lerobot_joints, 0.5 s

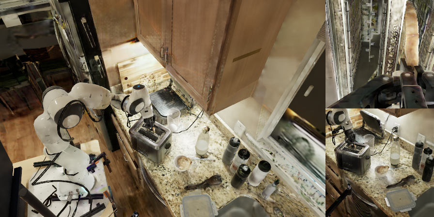R joints 44 -1 -26 -135 -20 137 84, 501 122 199, 11 -18 -98, 79 61 -2, 6. Camera 258 -706 1340, 24 63 -74, 93 -36 0
{"j1.pos": 43.6, "j2.pos": -1.0, "j3.pos": -26.0, "j4.pos": -135.2, "j5.pos": -19.7, "j6.pos": 137.1, "j7.pos": 83.7, "grip.pos": 7}

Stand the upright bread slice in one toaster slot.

{"j1.pos": 43.3, "j2.pos": 0.5, "j3.pos": -26.0, "j4.pos": -134.5, "j5.pos": -18.6, "j6.pos": 138.6, "j7.pos": 83.5, "grip.pos": 8}
